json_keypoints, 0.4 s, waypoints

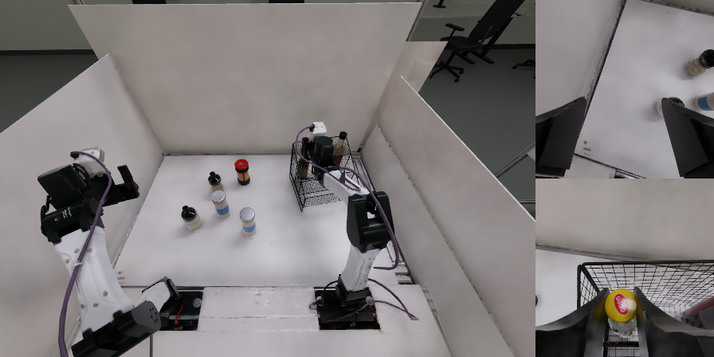R 559 -206 228, 96 17 -21, 17 -98 0, 31. L 258 426 338, 86 24 -46, 27 -96 0, 92. Camera -126 -36 850, 63 0 -77, -1 -100 -1
{"right": {"points": [443.6, -226.4, 253.0, 554.7, -180.8, 228.2, 563.7, -231.0, 228.2]}, "left": {"points": [155.6, 397.4, 393.2, 273.3, 372.6, 337.9, 243.2, 480.2, 338.4]}}

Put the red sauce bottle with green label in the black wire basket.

{"right": {"points": [445.5, -226.8, 247.4, 559.1, -196.4, 221.6, 562.6, -216.1, 221.6]}, "left": {"points": [155.7, 397.4, 393.1, 273.4, 372.3, 337.8, 243.5, 480.0, 338.2]}}
